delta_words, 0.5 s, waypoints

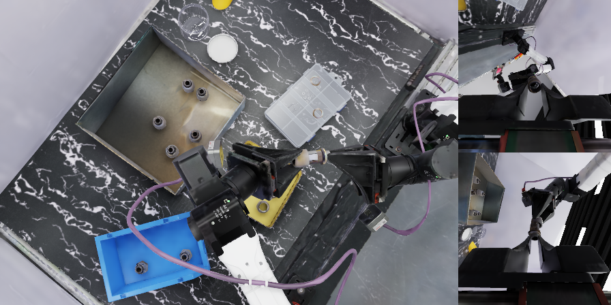R 194 710 85, -99 -2 -10, 6 -91 -40, 18. L 117 698 84, 67 50 55, -13 -65 75, 32. Camera 1027, 0 99 14, 100 0 0

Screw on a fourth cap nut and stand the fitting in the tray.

R left 21 up 4 near 6 tipnear 22 ccw 1 tipright 3 close 18 L right 5 up 2 cw 1 tipright 1 close 32
